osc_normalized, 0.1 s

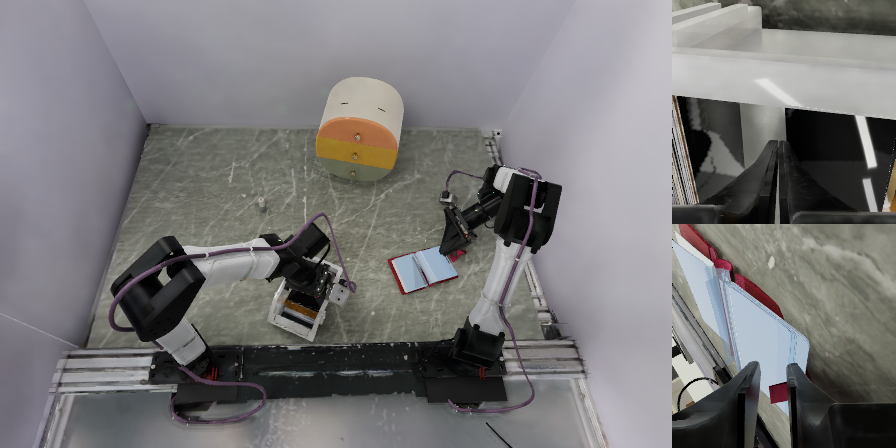R 291 -312 21, -25 76 -61, 18 -58 -80, 19. L 194 53 22, 3 -40 -91, -89 40 -20, 0. Camera -175 35 938, 51 -5 -86, -3 -100 4

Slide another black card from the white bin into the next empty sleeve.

[0.000, 0.000, 0.000, 0.000, 0.000, 0.000, 0.58, 0.000, 0.000, 0.000, 0.002, 0.006, -0.004, 1.00]
